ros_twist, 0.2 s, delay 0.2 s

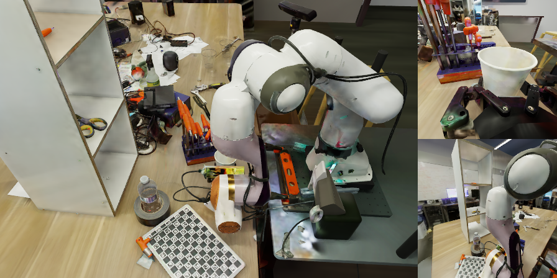R 361 -50 46, 8 -96 -26, -100 -8 0, 71. Camera 356 726 943, 7 -71 -70, -100 -9 0

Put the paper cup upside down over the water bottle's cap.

twist: {linear: {x: 0.003, y: 0.000, z: 0.160}, angular: {x: 0.00, y: 0.00, z: 0.00}}
gripper: {position: 0.072}
